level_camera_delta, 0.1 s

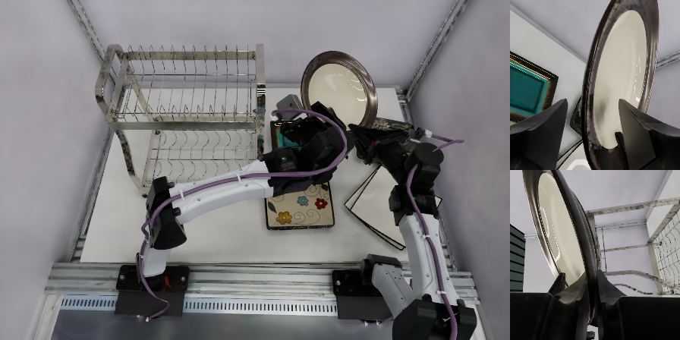R 246 637 483, -40 5 91, -8 99 -9, 6. L 150 599 488, 2 13 99, 70 -71 8, 56. Camera 968, 0 87 50, 100 0 0

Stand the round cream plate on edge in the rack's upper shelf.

R500500500500500500494 L499497500500500499458
